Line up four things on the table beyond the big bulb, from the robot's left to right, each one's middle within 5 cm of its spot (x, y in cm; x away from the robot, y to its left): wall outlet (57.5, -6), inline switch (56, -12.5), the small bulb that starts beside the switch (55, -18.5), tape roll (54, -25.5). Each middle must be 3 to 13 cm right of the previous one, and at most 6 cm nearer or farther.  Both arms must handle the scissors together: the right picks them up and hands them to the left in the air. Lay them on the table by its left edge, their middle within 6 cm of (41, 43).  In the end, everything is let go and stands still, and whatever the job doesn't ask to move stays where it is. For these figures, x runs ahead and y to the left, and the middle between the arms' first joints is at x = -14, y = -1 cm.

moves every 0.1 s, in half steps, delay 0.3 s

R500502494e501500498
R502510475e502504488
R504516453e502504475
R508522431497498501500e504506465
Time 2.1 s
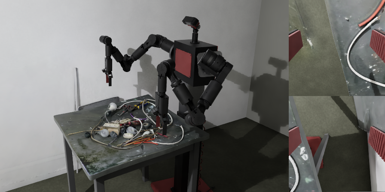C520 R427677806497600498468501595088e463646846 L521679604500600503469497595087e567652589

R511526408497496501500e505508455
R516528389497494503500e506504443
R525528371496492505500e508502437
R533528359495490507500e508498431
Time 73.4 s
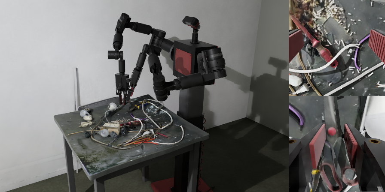C520 R459691742500600500410500543027e454560811 L472667699470595506518500598085e519613624

R491494484500510500490e501504490
R483490471499522502490e505506479
R476486455499532504490e509508469
R473480444498538506490e512510460
R472476435498546506490e517514453
R474472429499550504490e519516447
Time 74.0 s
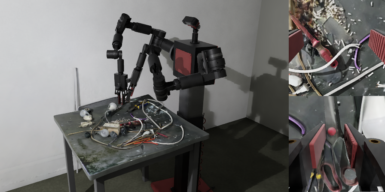C520 R456690738499600499416499554027e455561809 L472667699470595506518500598085e519613624

R479470429497554501490e522518444
R485470429496558501490e526518445
R492472432496560501490e528518446
R497472435496560499490e530520445
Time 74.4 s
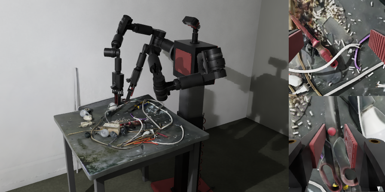C520 R450683723495600499446498584027e459564798 L472667699470595506518500598085e519613624

R506474443499558497490e531520447
R511476451499554496490e532520452
R515480459498548495490e529518459
R514484467498542495490e525514466
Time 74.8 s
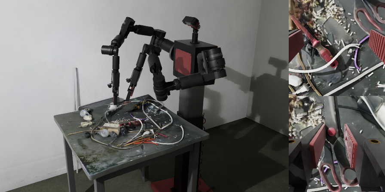C520 R449677710496600499490500600027e464567788 L472667699470595506518500598085e519613624

R516488474499534496490e523514470
R513492481501526496490e519512475
R508496490501514498490e512508485
R503500497e504502495
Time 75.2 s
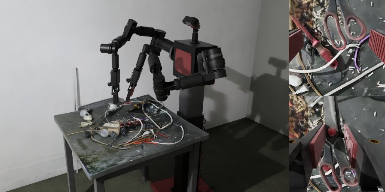C520 R451673703499600499523501597027e469570781 L472667699470595506518500598085e519613624

hold
hold
hold
hold
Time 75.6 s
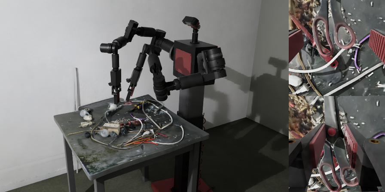C520 R452673702500600500529500596027e471571778 L472667699470595506518500598085e519614624

L498508499
L496514499
L495516496
L495514496500498500500
L496514499
L496512499
L498510499
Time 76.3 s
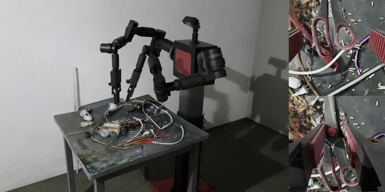C520 R452673702500600500529500596027e471571778 L471669699469595506518500598085e519615624

L498510499
L498510499500498500500
L497508497
L496508499
